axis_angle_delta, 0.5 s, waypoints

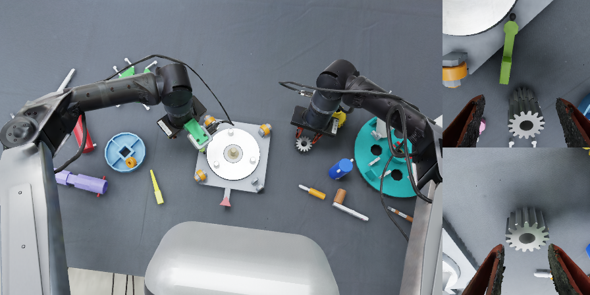R 469 -160 56, -25 6 -97, -22 -98 0, 33. L 458 147 80, -5 0 -100, -71 71 3, 56. Camera 159 23 1027, 26 3 -96, 10 -99 0

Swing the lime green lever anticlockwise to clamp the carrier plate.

right position: 0.0 0.0 0.0; rotation: -0.78 -0.58 0.23 0.1; gripper: 3.5
left position: 0.0 -1.7 -0.6; rotation: 0.03 -0.30 -0.95 7.6; gripper: 5.7
